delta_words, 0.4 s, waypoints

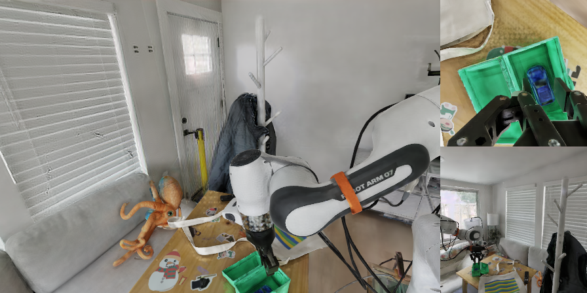R 97 528 421, 16 99 2, 20 -1 -98, 33. Camera 629, -2 37 93, 100 6 0

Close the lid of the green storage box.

R left 15 up 5 away 36 tipaway 1 cw 18 tipright 12 close 1
